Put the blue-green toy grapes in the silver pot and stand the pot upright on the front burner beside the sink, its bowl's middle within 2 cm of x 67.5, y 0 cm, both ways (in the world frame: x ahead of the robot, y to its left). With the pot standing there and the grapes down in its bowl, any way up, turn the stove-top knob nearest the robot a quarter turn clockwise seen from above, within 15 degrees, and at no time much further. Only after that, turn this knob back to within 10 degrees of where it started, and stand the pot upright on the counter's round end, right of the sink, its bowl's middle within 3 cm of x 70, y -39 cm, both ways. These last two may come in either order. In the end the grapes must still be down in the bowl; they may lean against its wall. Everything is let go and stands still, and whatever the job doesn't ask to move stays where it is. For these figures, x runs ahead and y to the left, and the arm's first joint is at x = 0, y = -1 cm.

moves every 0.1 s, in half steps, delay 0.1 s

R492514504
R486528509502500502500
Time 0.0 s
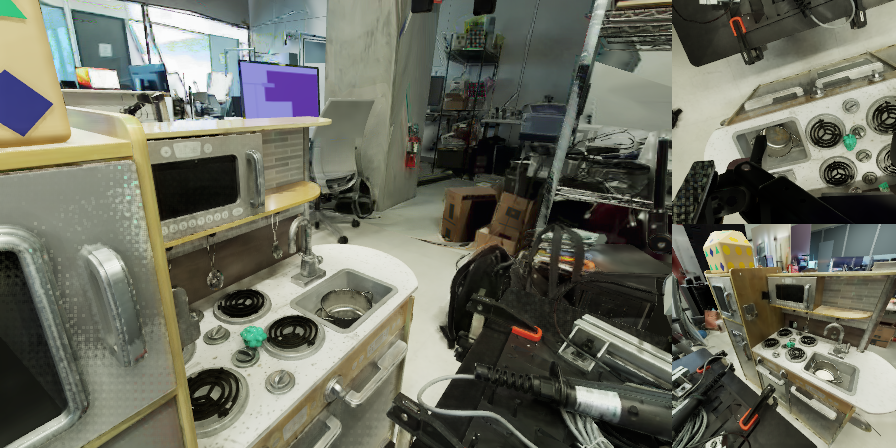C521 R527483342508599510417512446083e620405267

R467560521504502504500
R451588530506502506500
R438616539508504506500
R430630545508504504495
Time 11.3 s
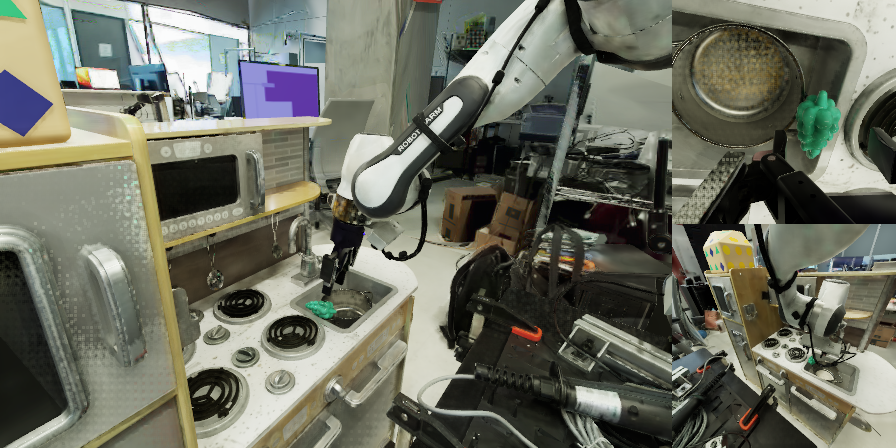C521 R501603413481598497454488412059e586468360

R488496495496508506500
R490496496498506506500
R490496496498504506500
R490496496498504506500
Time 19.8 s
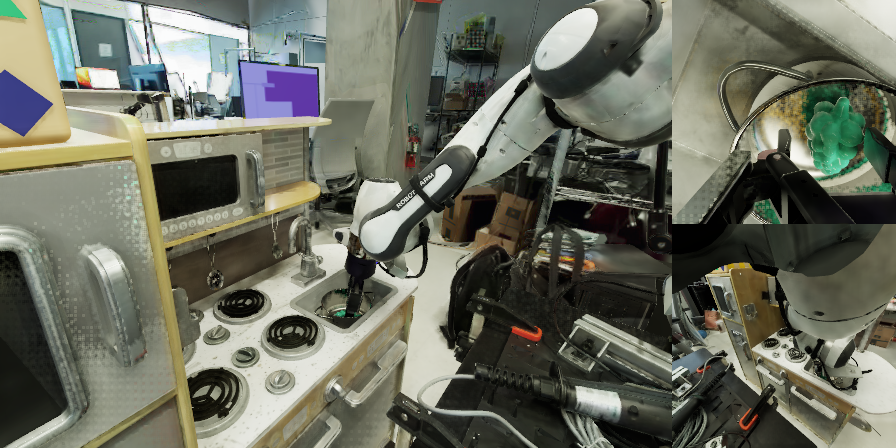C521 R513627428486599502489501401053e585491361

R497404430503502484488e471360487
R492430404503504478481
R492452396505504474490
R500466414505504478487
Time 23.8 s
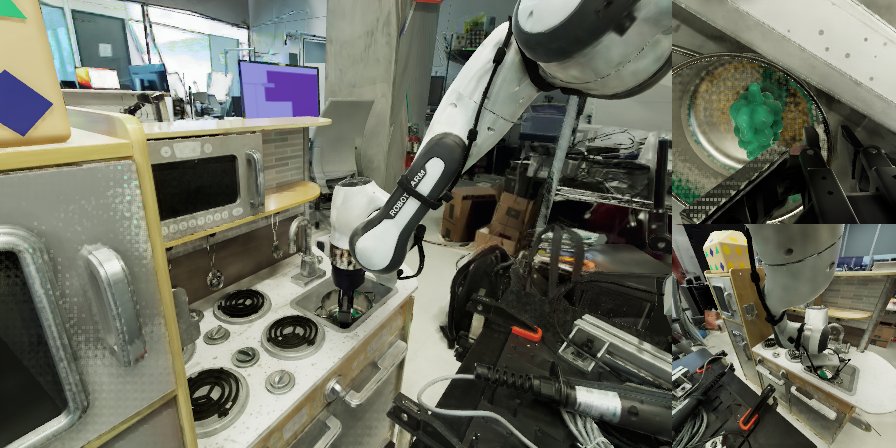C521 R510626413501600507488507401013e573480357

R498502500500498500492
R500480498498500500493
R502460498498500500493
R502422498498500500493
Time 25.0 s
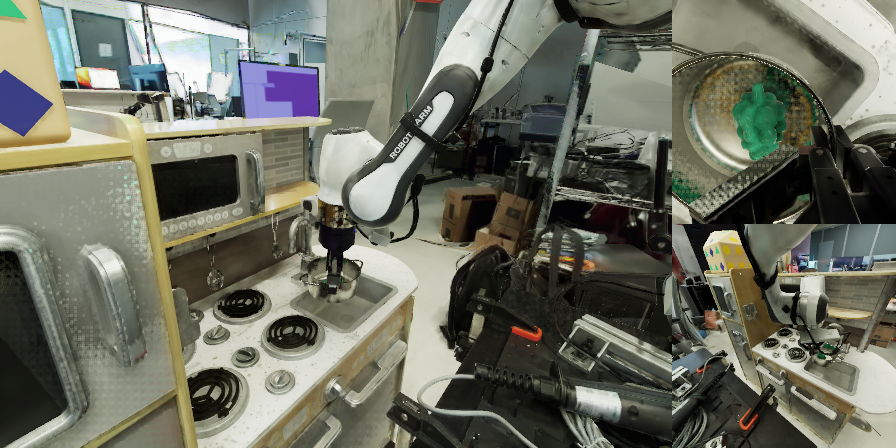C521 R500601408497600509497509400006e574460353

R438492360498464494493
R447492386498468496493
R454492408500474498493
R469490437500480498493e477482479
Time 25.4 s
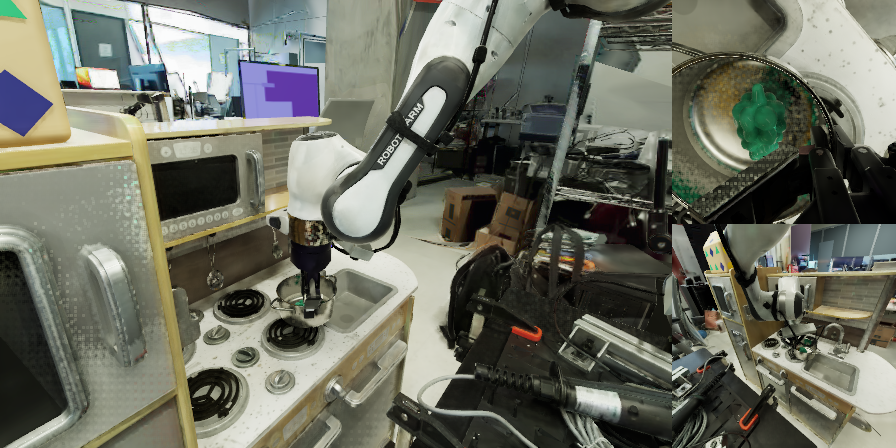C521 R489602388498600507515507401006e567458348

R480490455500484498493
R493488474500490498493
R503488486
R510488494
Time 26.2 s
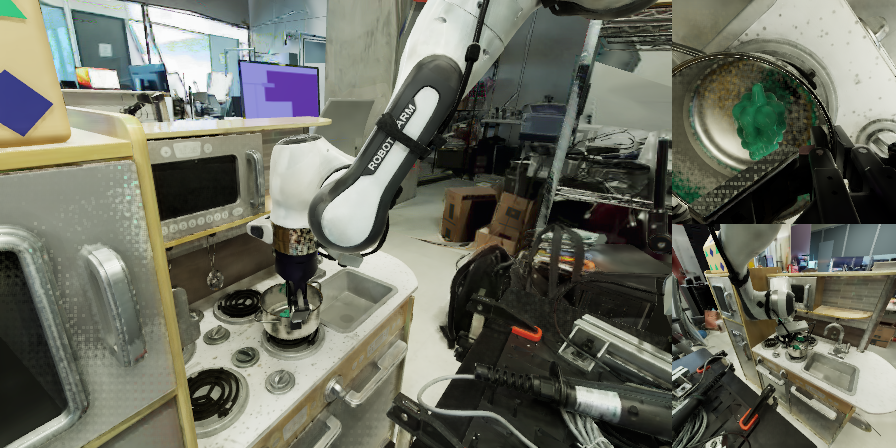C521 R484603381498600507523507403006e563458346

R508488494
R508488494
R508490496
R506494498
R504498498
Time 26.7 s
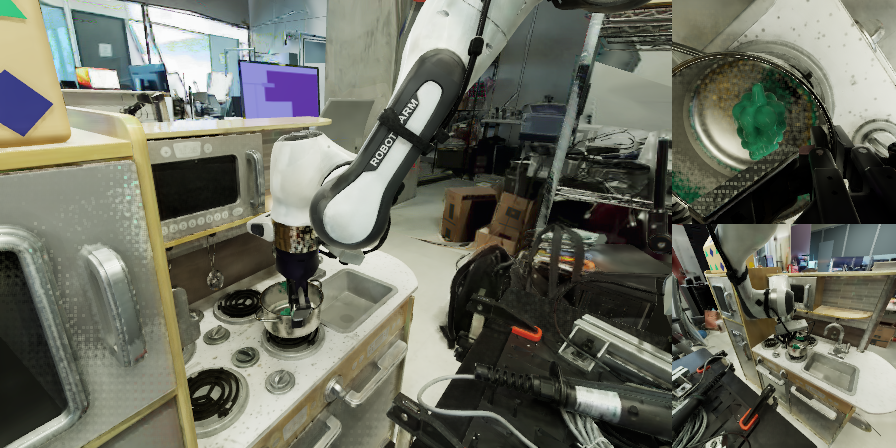C521 R485601381499600507524507403006e564457346

hold
hold
hold
hold
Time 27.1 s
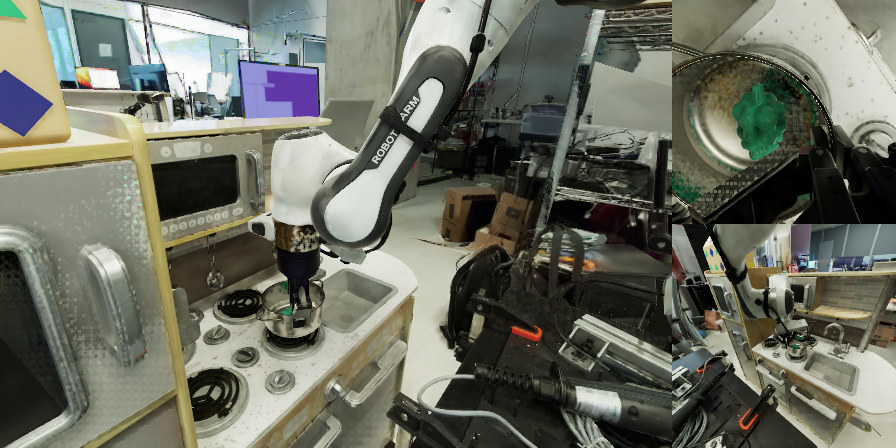C521 R485601381499600507524507403006e564456345

hold
R498512502
R498522502
R498528500
R496534500
R492528500
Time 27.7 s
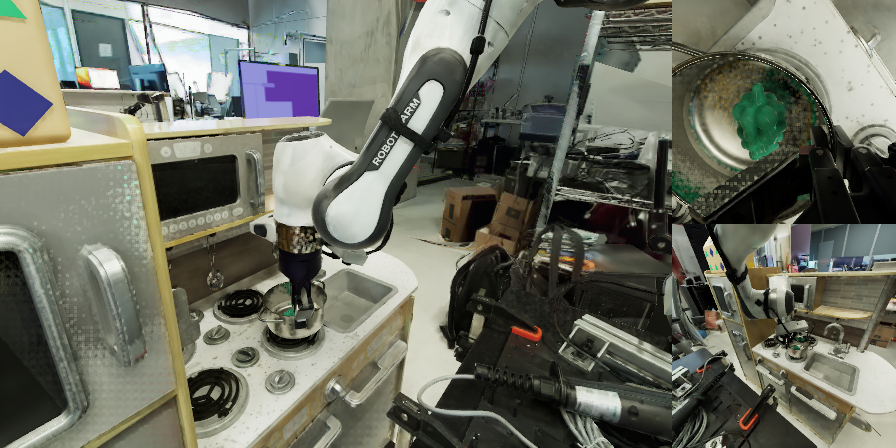C521 R486602381500600506523506403006e564456346

R488522503
R484516505502500504529
R484514507502500504529
R484514507502500504528
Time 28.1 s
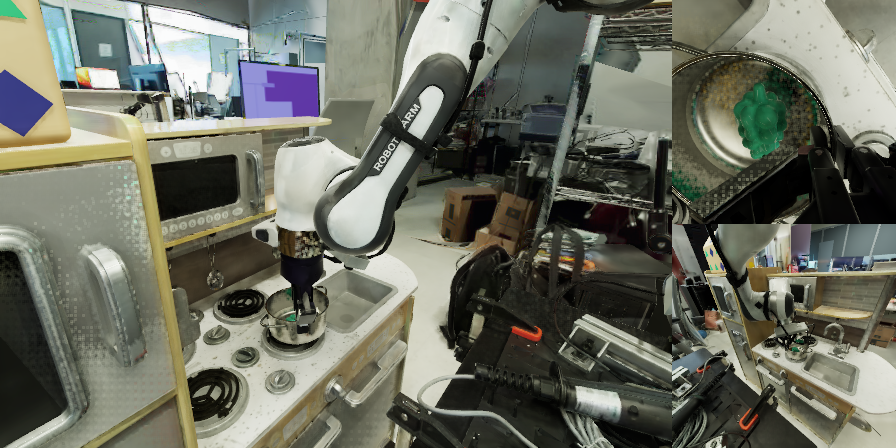C521 R487604380500600506523506403015e564457346

R486514507502500502520
R490494502502500502512
R494470500
R498438498
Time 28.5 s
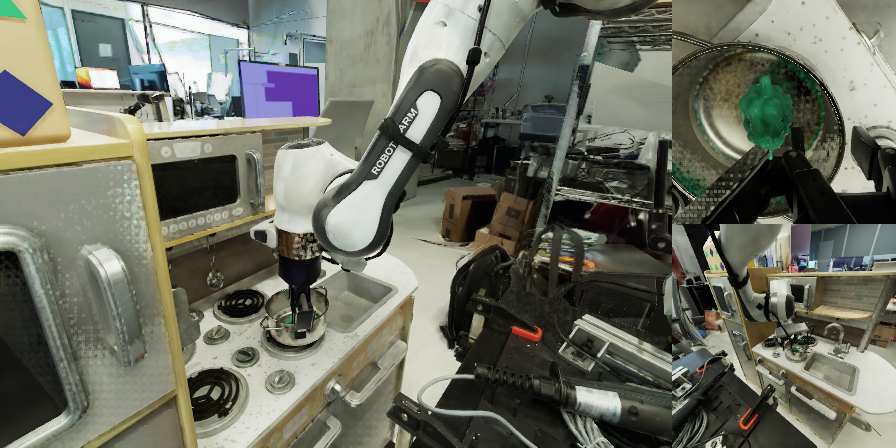C521 R485604381498600506523506403036e563458346

R502414494500502500500
R507414486498516498500
R517426475496532498500
R525448469494544496500
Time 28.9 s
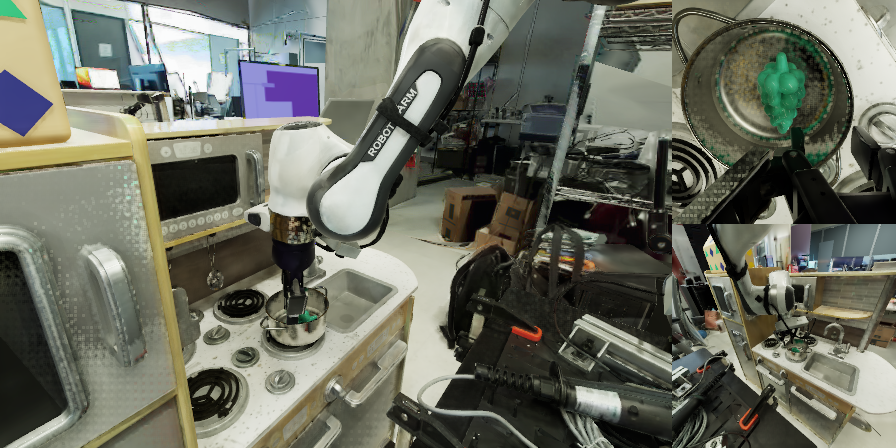C521 R481595382495600508518509402036e564454345

R527464465494552496500
R524476463494554496500
R521482465494556496500
R519484469494556496500
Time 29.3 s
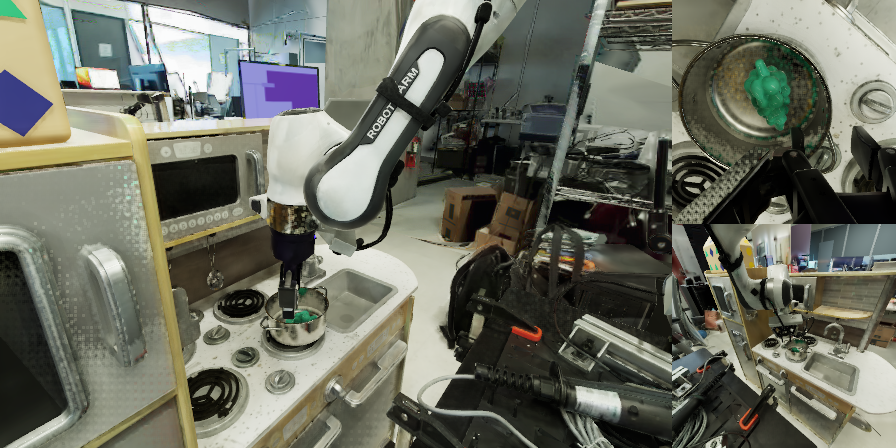C521 R482593379496600506496506400036e564450343

R519484471496558496500
R517484473496558496500
R517484473496558496500
R517484473496556498500
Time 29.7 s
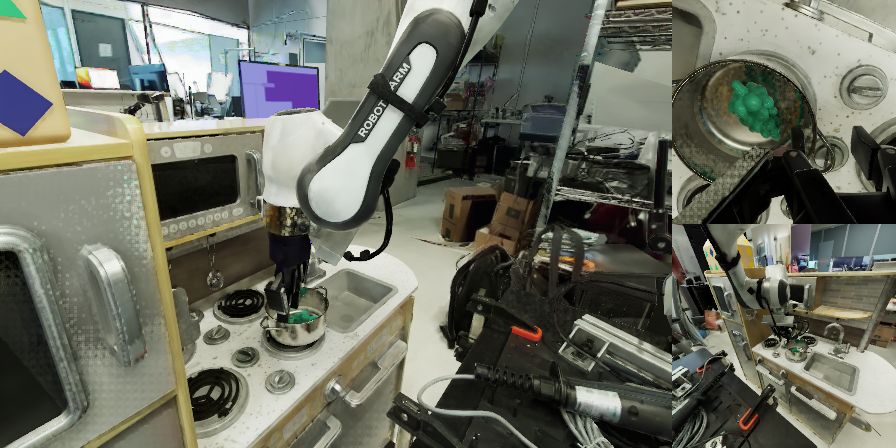C521 R481593376497600505465503406036e561449340

R517486475498556498500
R517486475498556498500
R517486473498558498500
R515486473496558498500
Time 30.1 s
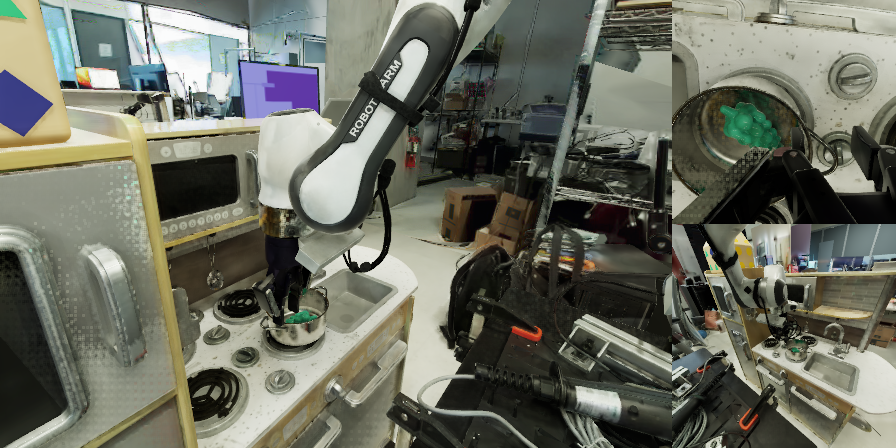C521 R480593375498600504444502417036e559449338

R515486473496558498500
R515486473496558498495
R515486473496558498495
R517488473496558498500
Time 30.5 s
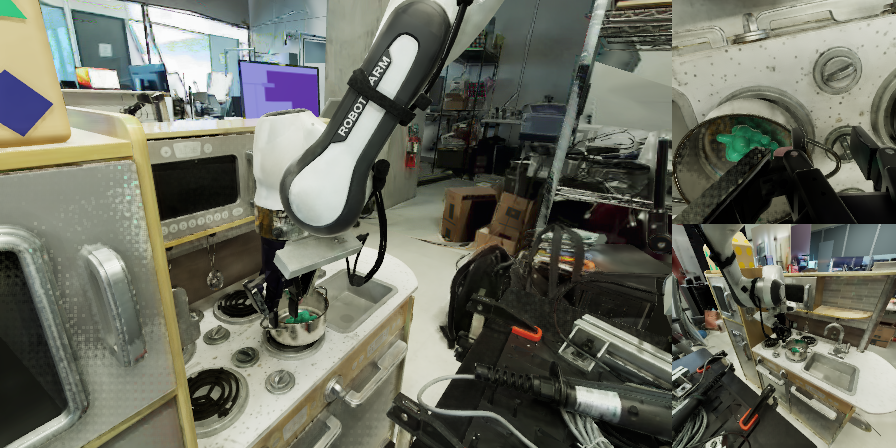C521 R479594372498600503421500439031e557448335

R517488471496558498500
R517490471498558498500
R517490471498556498500
R517492471496556498500
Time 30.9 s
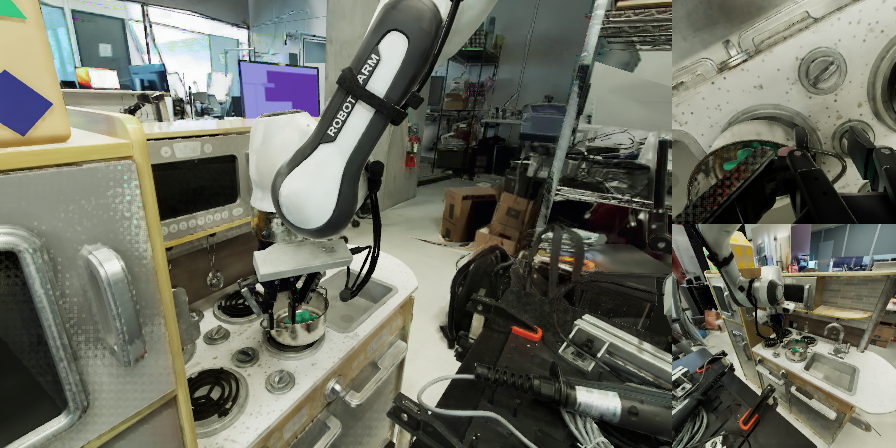C521 R478594370498600503408499460031e555448333

R517492471496558498500
R517494473496558498500e487480469
R517496473496558496500
R517500471496558496500
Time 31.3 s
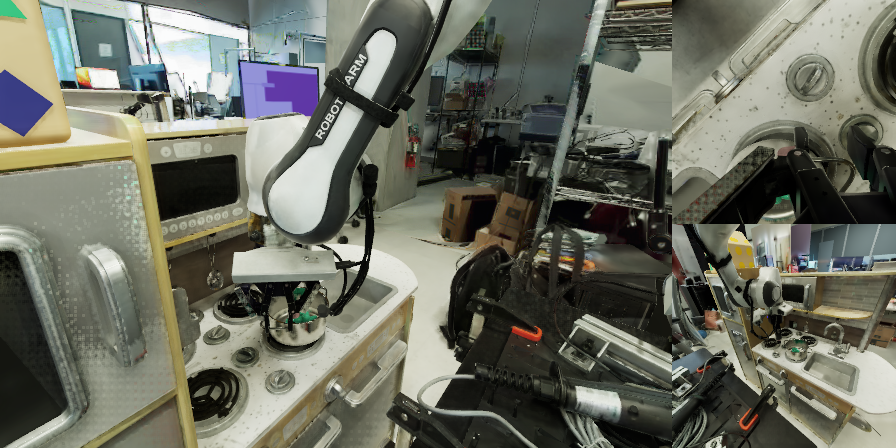C521 R478595368498600502401498486031e552448330

R515502469496558496500
R515508471496556498500
R517514473496554498500
R517526475496548498500
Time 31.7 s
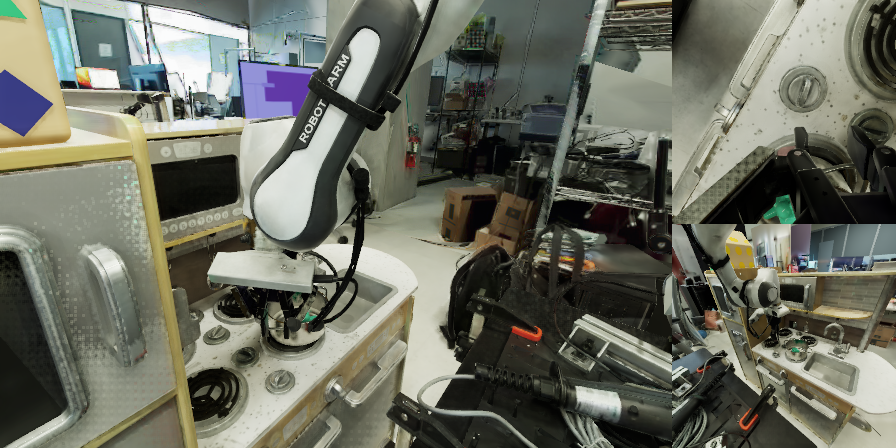C521 R477596366499600501401498517031e549448326

R517536477496542496500
R515542481496530496500
R513544485496520498500
R510532490498512498500
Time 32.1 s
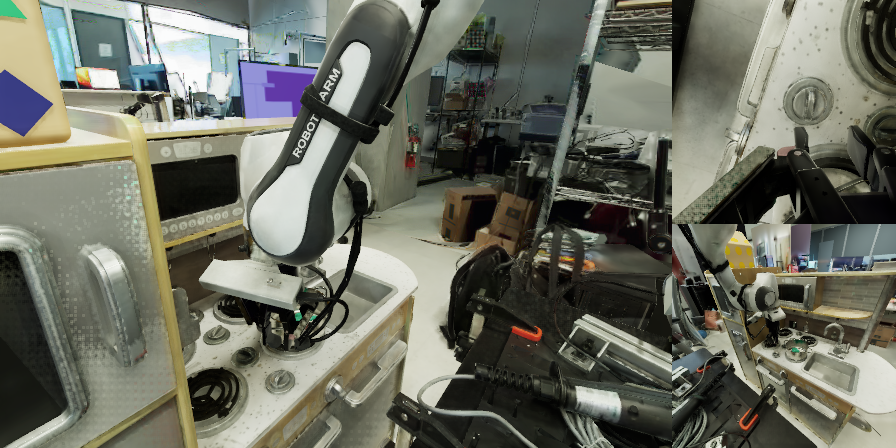C521 R478600364499600501405499531031e547450325

R508520494498508498500
R506510494498506498500
R506504494498506498500
R506502492496506498500
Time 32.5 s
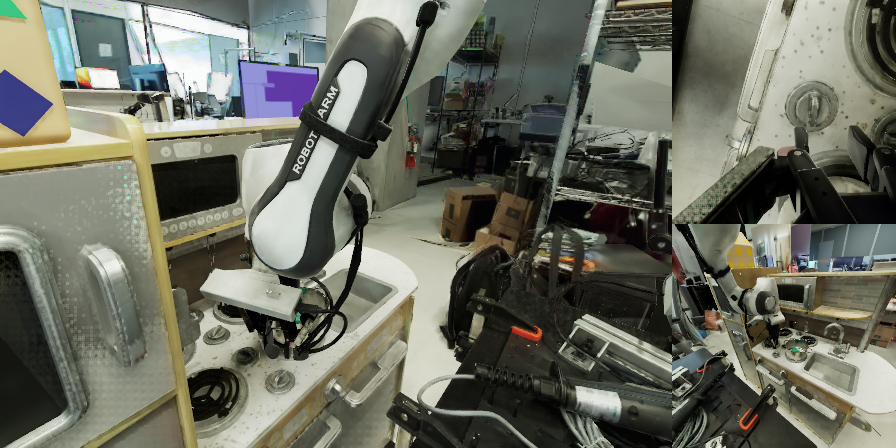C521 R478603364499600501406499533031e546452325

R508504492496504498500
R508504492
R508502492
R508500494
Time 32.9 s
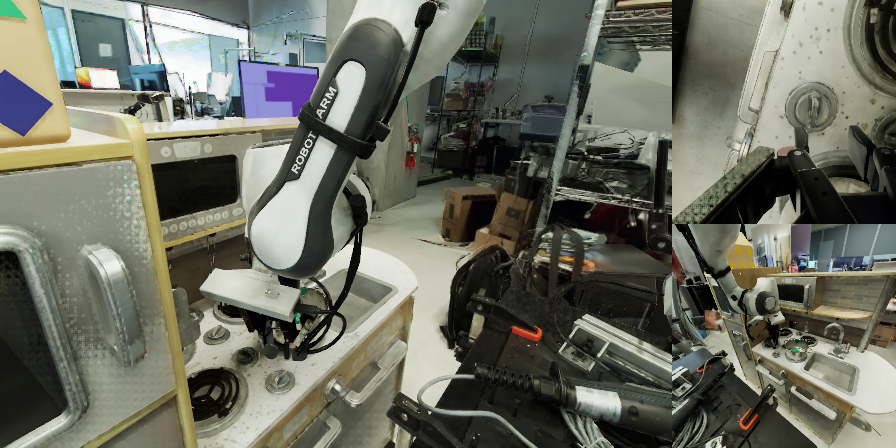C521 R478603364499600501406499534031e546452325

R506498494
R506498496
R506498496
R504498496
R502496496
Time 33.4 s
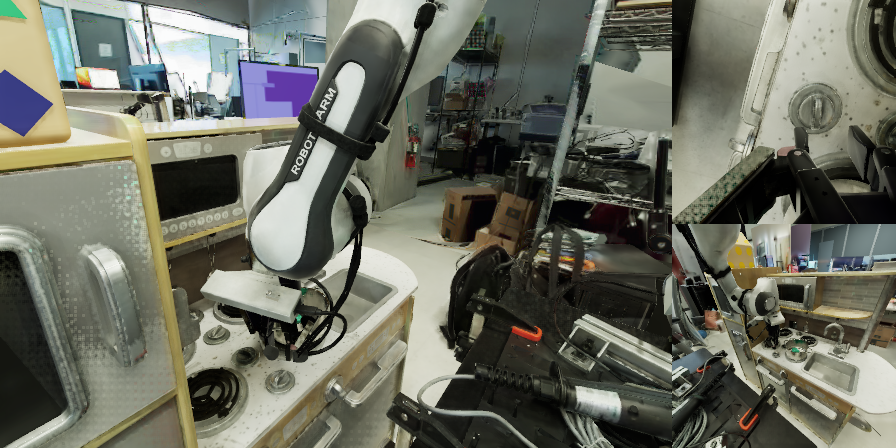C521 R479604363500600500406500535031e546452325

R502496498
R500496498
R500496500
R500496500
R502496500
R502496502
R502496502
hold
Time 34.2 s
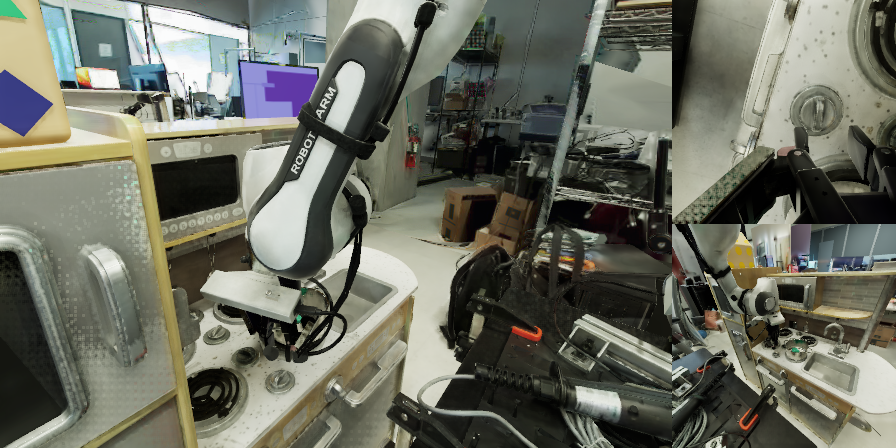C521 R479604363500600499406500535031e546452325

hold
hold
hold
hold
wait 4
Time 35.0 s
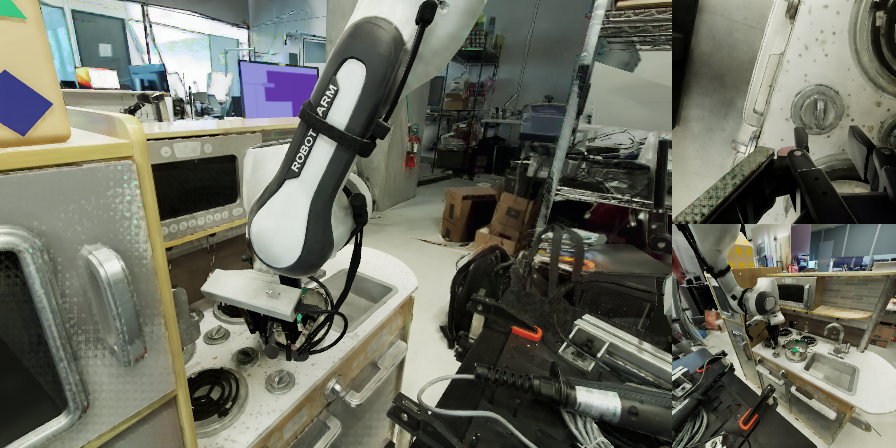C521 R479603363500600499406500535031e546452325

R498514500502504500500
R498526500502508500500
R496546500502512500500
R494564502502514500500
R490572504502512502500
R484572509504508502500
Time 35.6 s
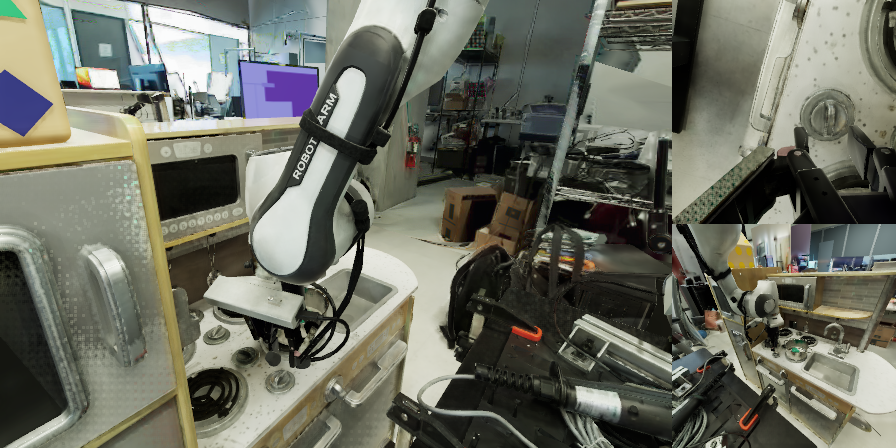C521 R481607361502600498407502537031e545454325

R479556513506506504500
R477540515506506504500
R477526517506506504495
R477518515506506504495
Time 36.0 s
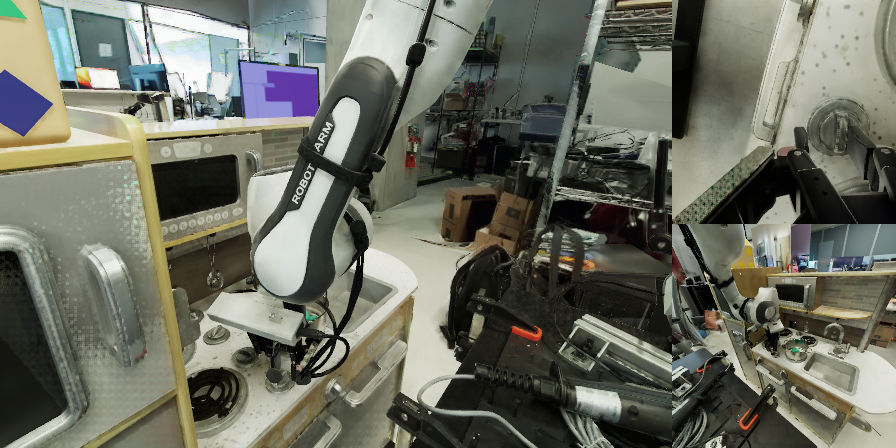C521 R481612361502600497408503538030e544458326

R481518515506506504490
R483518513506504504494
R484518511506504504491
R488516507504502502495
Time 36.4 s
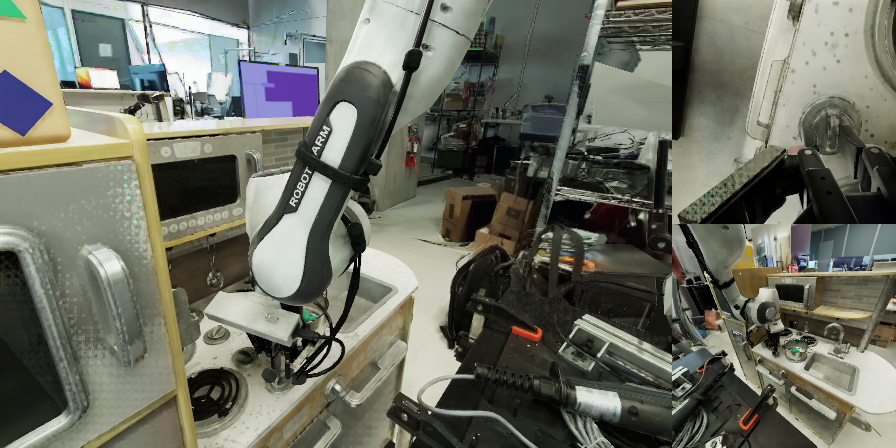C521 R480613362501600498408502540019e544459326

R492508504502502502492
R496502502
R500496502500500500493
R502496502
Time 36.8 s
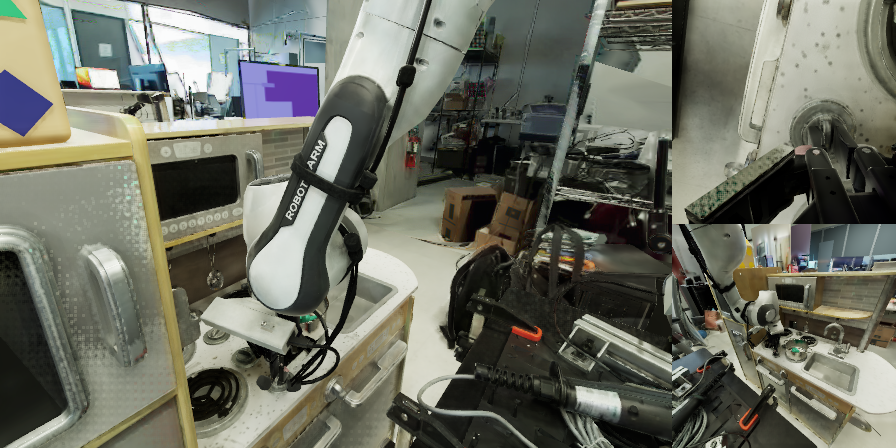C521 R478615363500600500409500541010e542462326

R504496500500500500490
R502496500500500500492
R502496500500510500492
R502496500500522500492
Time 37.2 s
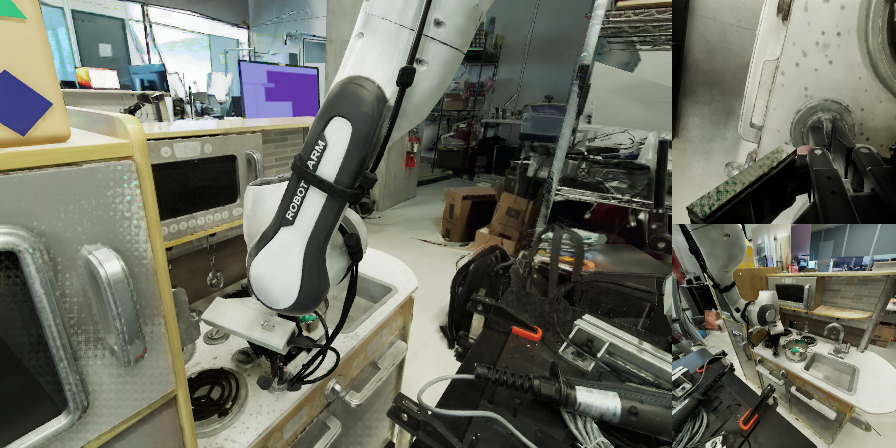C521 R478615363500600500409500541008e542462326

R502496500500538500492
R502496500500548500492
R502496500500560500492
R502496500500568498492
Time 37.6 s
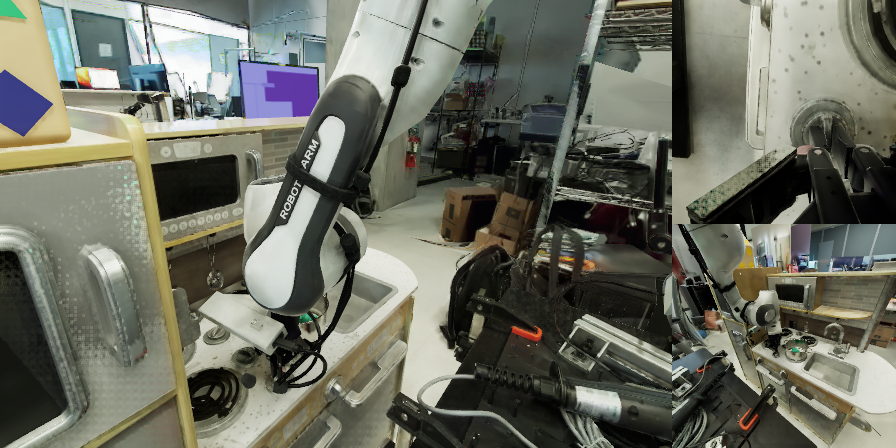C521 R478615363500600499421500561008e541462324

R502496500500574498492
R504496500500580498492
R504496500500584498492
R504496500500588498492
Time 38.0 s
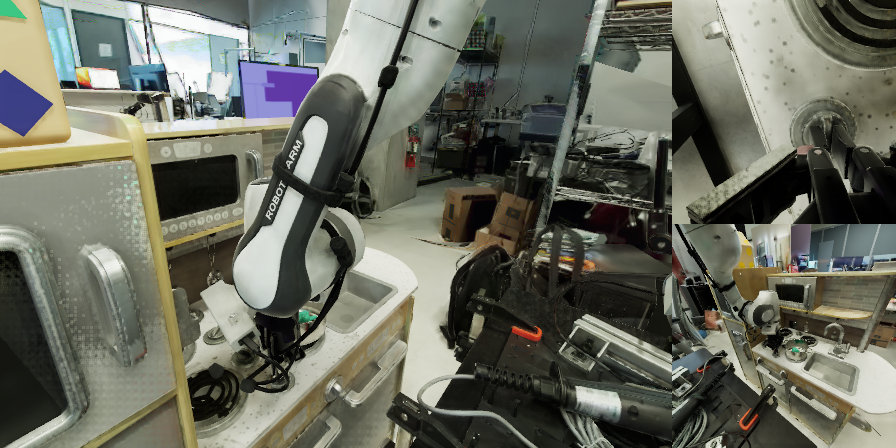C521 R478615363499600500446500584008e539462321

R504496498500588498492
R504496498498586498492
R504498498498584496492
R504498498498580496492
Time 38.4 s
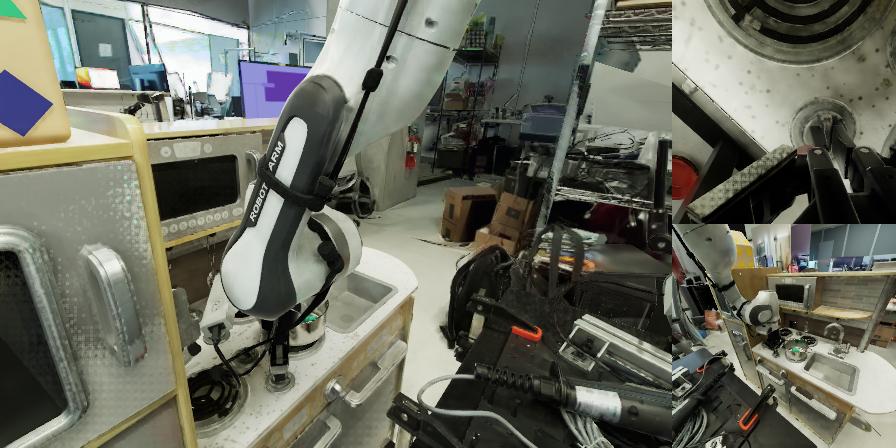C521 R478615363498600501494499600008e537462316

R504498498496574496492
R504498496496568496492
R504498496496556496492e485506469
R504498496496548496492e484506465
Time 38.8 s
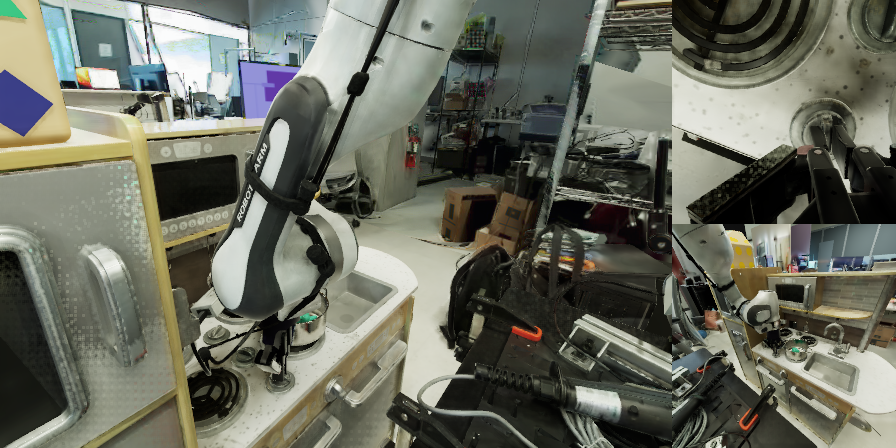C521 R478615363499600501529499596008e535463312

R504498496496532496492
R504498496496518496492
R504498496496508498492
R504498496496504498492
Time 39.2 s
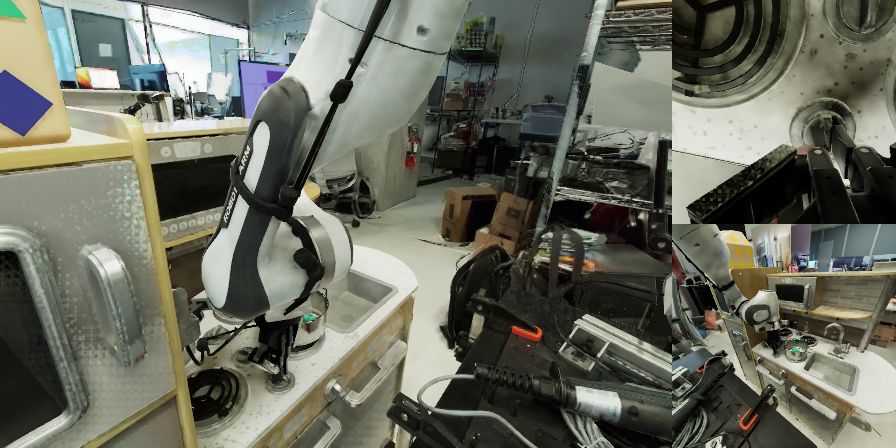C521 R478615363499600502541499591008e533464309

R504498496
R504498496
R504498496
R504498496
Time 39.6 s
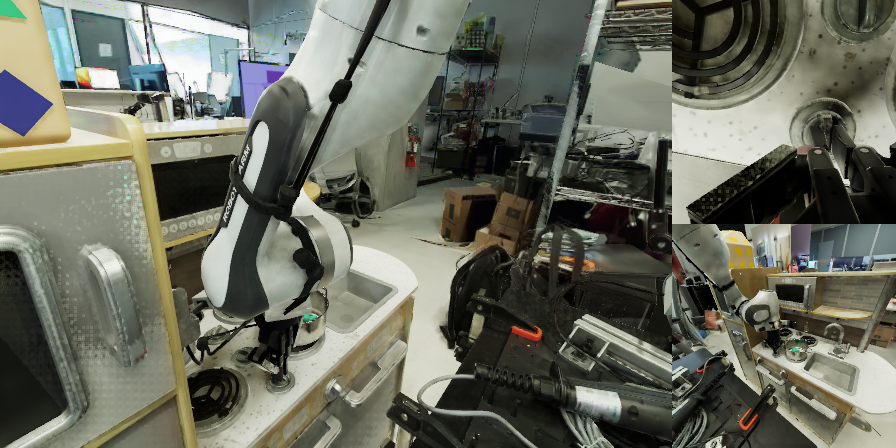C521 R478615363499600501542499591008e533464309

R504498496
R504498496
R504498496
R504498496
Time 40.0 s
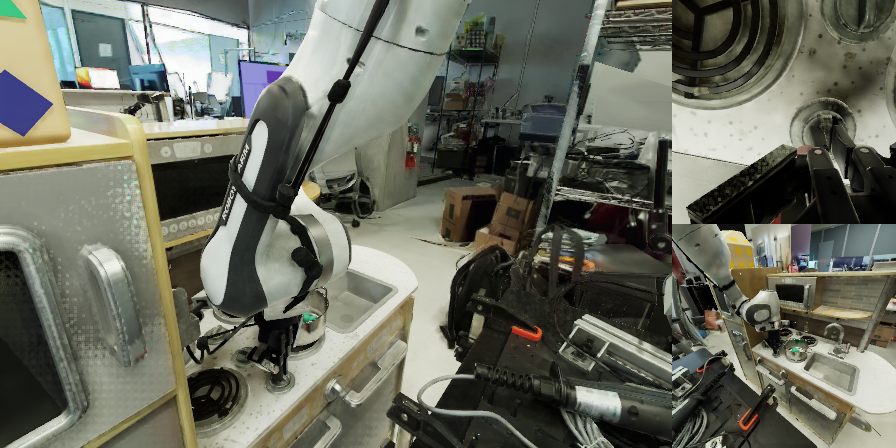C521 R478615363500600501542500591008e533464309

R504498496
R504498496498488498492
R502498496498478498492
R502498496498460498492
R502498496498446498492
R502498496498432500492
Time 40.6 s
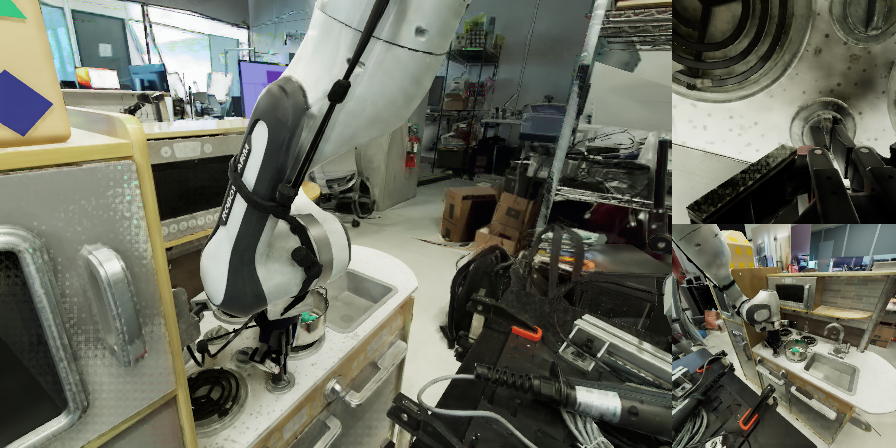C521 R478615363500600500533500594008e533464309

R502498496498424500492
R502498498498416500492e513488527
R502498498498410502492
R502498498500406502492
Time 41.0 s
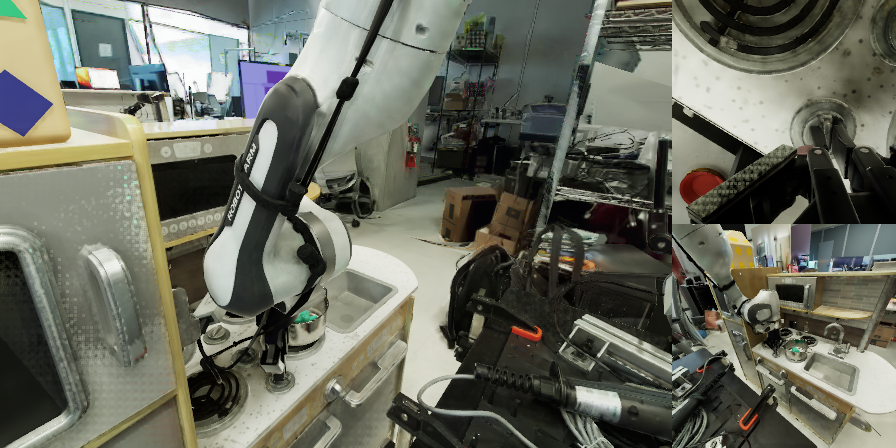C521 R478615363501600500492500600008e535464312

R502498498500404502492
R502498498500404504492
R502498500500404504492
R502498500500406506492
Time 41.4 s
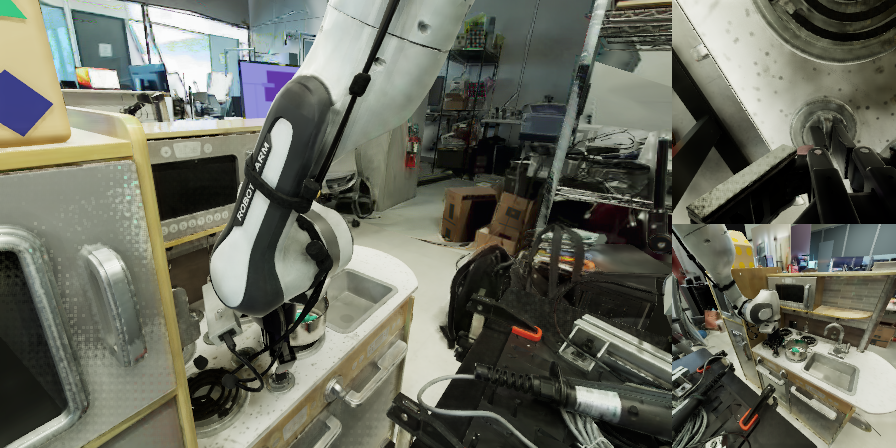C521 R478615363503600499449502586008e536463315

R502498500500410506492
R500498500500418506492
R500498500500424506492
R500496502502434508492
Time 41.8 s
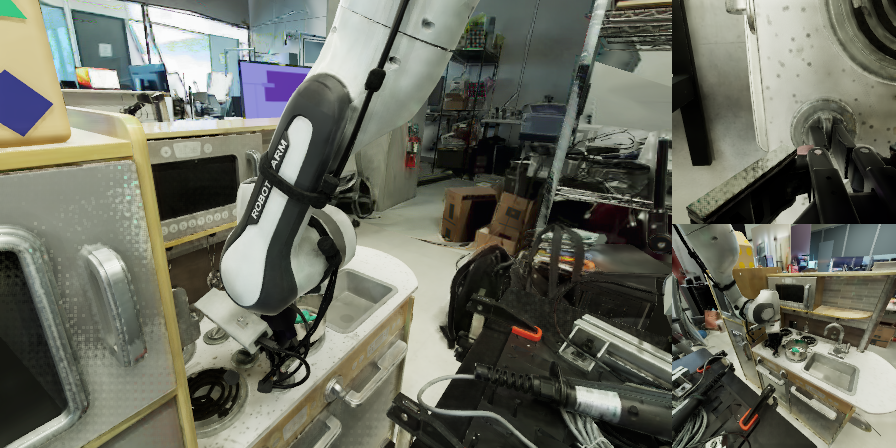C521 R478615363503600499422503562008e538463319

R500496502502442508492
R500492502502460508492
R500488502502474508492
R500486502502484506492
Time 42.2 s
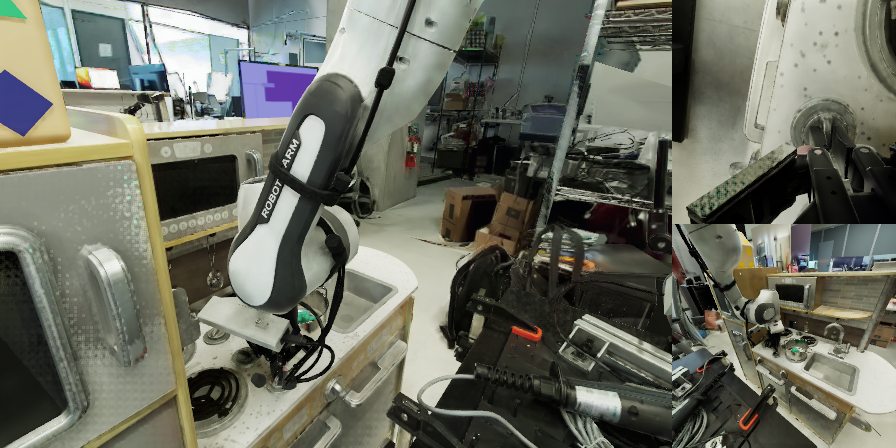C521 R478615363503600498410503542008e539462321

R500482502502488506492
R500480502502490506514
R500476502502492506506
R500468502502492506521
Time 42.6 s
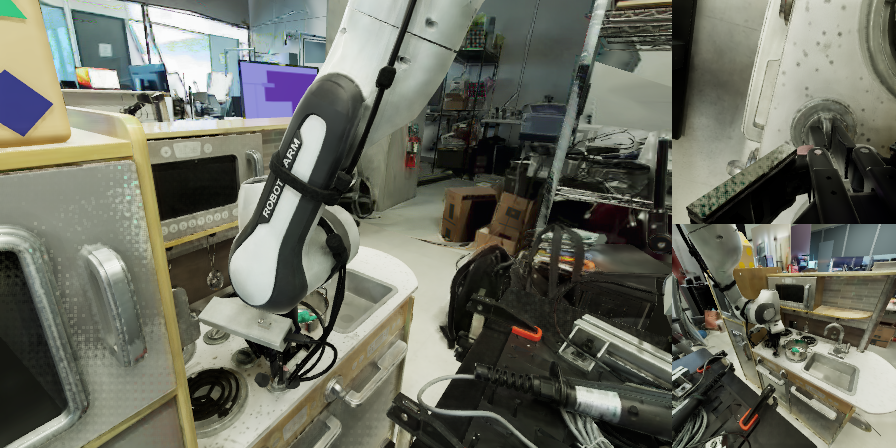C521 R478614363503600498409503540016e540461321

R500466500502492506514
R500454496502492506513
R500444492502492504505
R504412496502494504500
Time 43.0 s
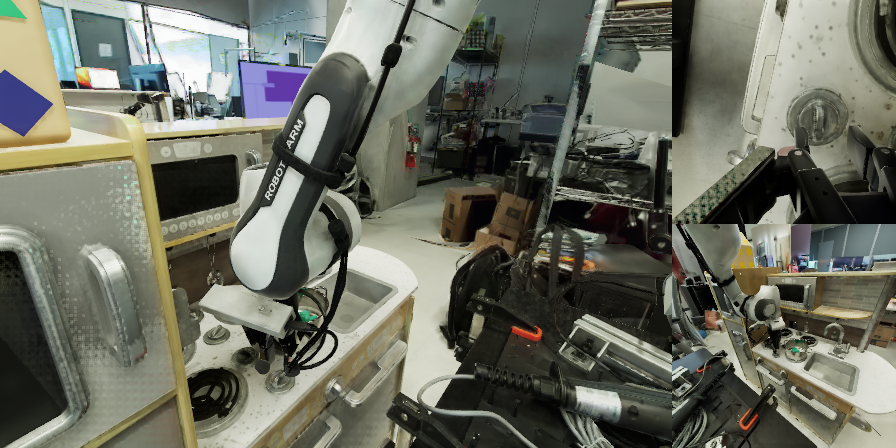C521 R478610364502600499409502541030e541458321

R508384500502498504500
R523394521504514504500
R540416540504528504500
R552454554506540506500
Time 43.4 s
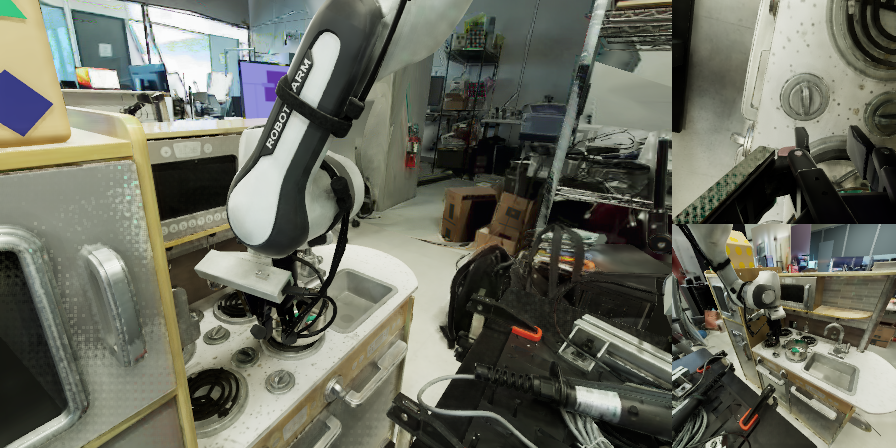C521 R478596366500600500410500544030e545449320

R557482560504548506500
R550498558504548508500
R538504556506546510500
R526502549506540510500
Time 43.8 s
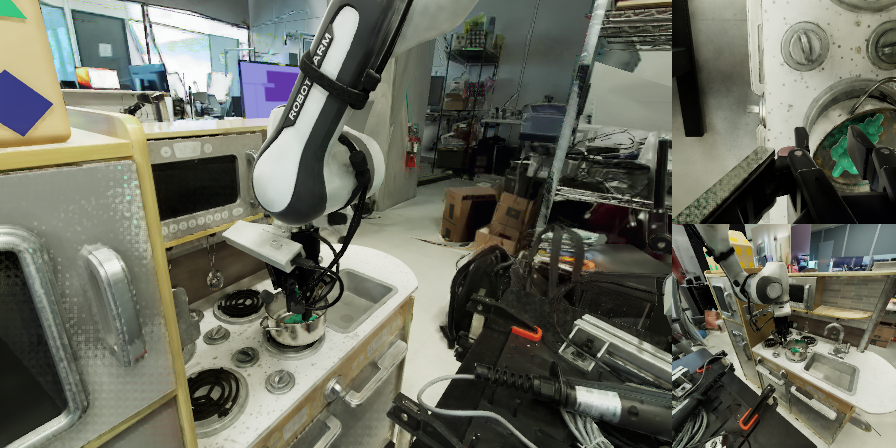C521 R487592376500600501423500564030e548444321

R518502543508534510500
R509502532508524510500
R503502524506518510500
R499504512506510510500
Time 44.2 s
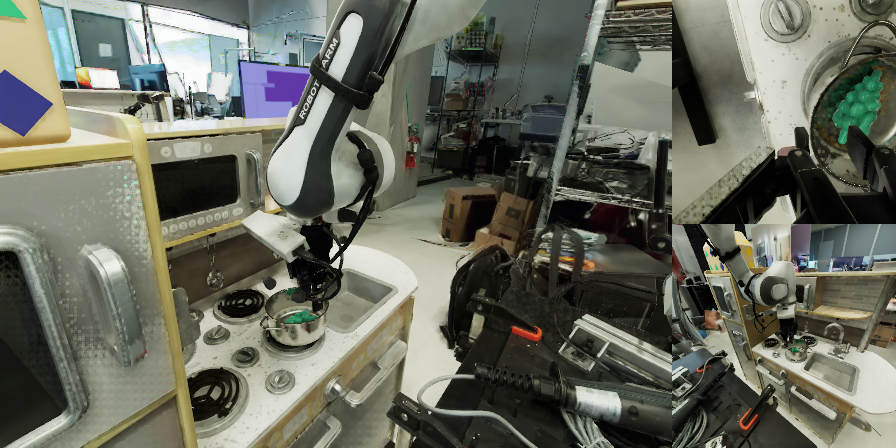C521 R491591383499600502436498577030e549444323

R494504508506504508500
R494504504506502508500
R492504502506500506500
R492504502506500506500
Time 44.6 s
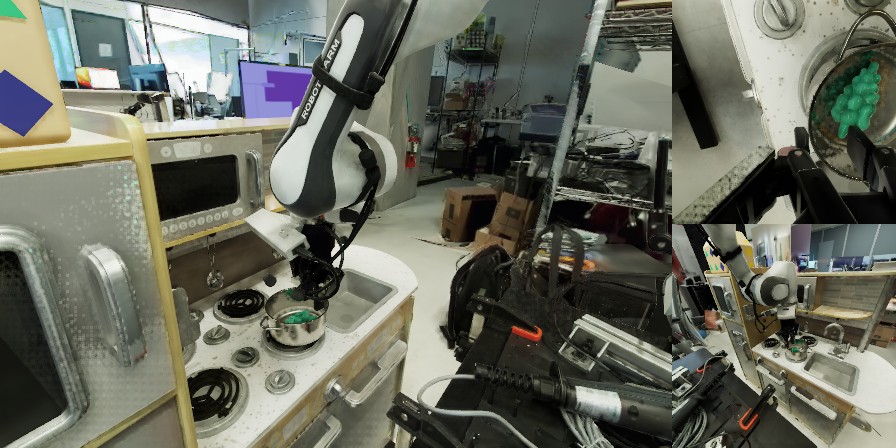C521 R492591383499600503438497579030e549444323

R492504502506500506500
R492504502504500506500
R492502500
R492502498
